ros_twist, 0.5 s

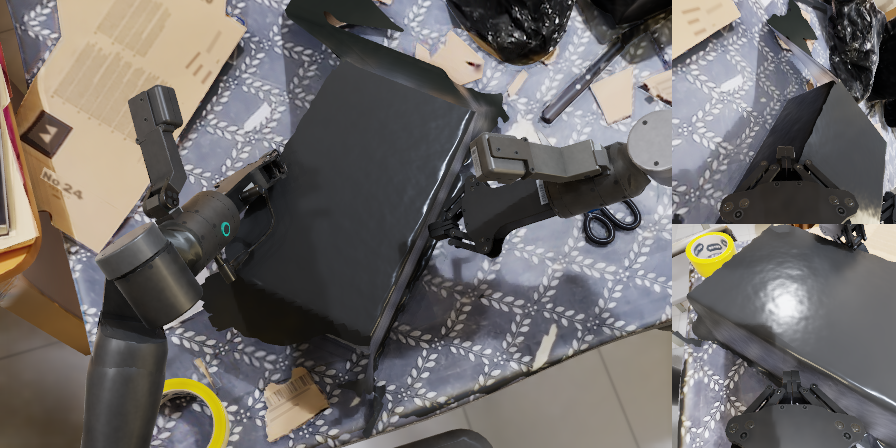R 402 -151 101, 13 80 -59, 98 -18 -2, 0. L 537 -1 112, 56 -55 -62, -12 -80 59, 0. Camera 165 40 959, 31 -10 -95, -30 -95 0

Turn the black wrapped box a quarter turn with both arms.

right_twist: {linear: {x: 0.054, y: -0.031, z: -0.001}, angular: {x: 0.01, y: -0.01, z: -0.13}}
right_gripper: {position: 0.000}
left_twist: {linear: {x: -0.087, y: 0.033, z: -0.002}, angular: {x: 0.01, y: 0.02, z: 0.01}}
left_gripper: {position: 0.000}
